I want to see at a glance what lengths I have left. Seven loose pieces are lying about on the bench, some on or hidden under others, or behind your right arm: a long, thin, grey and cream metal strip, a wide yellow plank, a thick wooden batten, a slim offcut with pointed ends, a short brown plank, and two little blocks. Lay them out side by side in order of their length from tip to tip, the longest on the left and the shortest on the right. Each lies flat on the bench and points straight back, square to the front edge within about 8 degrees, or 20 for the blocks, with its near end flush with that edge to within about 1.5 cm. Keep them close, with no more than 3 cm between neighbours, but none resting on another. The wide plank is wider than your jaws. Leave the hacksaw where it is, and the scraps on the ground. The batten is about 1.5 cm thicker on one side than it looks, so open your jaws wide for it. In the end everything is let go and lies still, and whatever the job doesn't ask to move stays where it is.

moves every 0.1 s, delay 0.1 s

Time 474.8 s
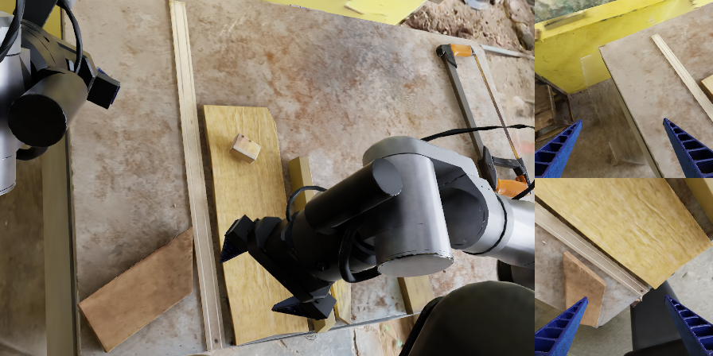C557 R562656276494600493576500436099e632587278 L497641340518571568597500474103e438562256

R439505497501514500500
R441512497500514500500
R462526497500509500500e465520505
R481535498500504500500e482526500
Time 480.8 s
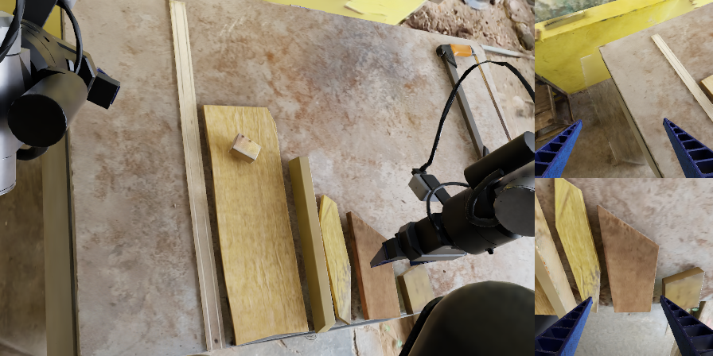C557 R635658293501600494600499506086e666584249 L497641340518571568597500474103e438562256

R447489532505508500500
R449493533506509499500
R448495532506510499494
R448495532506510499494
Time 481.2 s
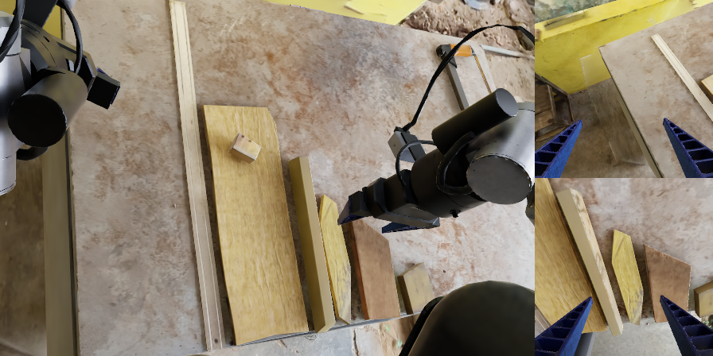C557 R615655305501600501600499494085e657585261 L497641340518571568597500474103e438562256

R448495532505510499495e460492533
R448495532505510499500e457489530
R449494533506510499500
R449494533506510499500
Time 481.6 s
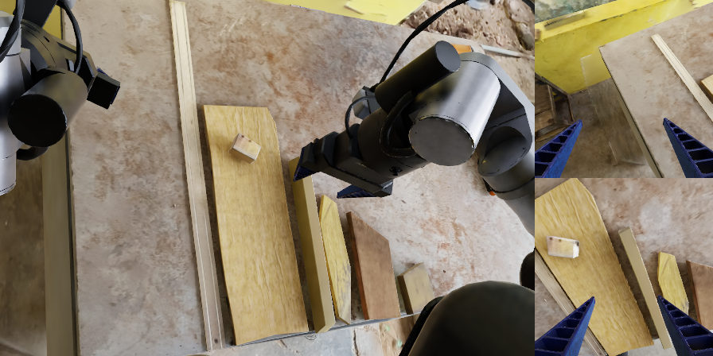C557 R591653319503600509597499477080e638584275 L497641340518571568597500474103e438562256

R450502533506510499500
R452509534506510499500
R472523523503506500500
R490531515502503500500
